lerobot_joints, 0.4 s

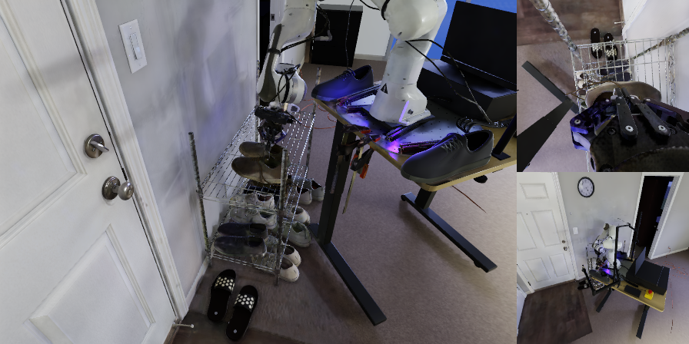R joints -64 60 34 -131 49 196 39, 397 -215 -141, 24 12 -96, 71 -70 9, 5. Camera 827 752 570, -29 -73 -62, -93 37 0
{"j1.pos": -64.4, "j2.pos": 60.1, "j3.pos": 33.6, "j4.pos": -130.7, "j5.pos": 49.0, "j6.pos": 196.4, "j7.pos": 39.3, "grip.pos": 6}

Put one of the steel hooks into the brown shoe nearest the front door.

{"j1.pos": -69.3, "j2.pos": 61.5, "j3.pos": 33.7, "j4.pos": -131.7, "j5.pos": 45.9, "j6.pos": 197.4, "j7.pos": 37.1, "grip.pos": 0}
